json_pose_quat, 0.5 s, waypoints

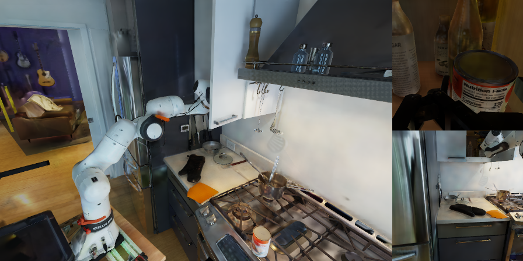R 924 -200 644, 91 -39 -16, -39 -92 1, 82. Camera -207 -775 867, 70 60 -38, 65 -76 0
{"arm": {"position": [0.924, -0.200, 0.644], "rotation": [0.133, 0.748, -0.152, 0.633], "gripper": 0.082}}

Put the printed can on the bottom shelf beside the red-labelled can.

{"arm": {"position": [0.924, -0.199, 0.641], "rotation": [0.132, 0.751, -0.153, 0.629], "gripper": 0.088}}
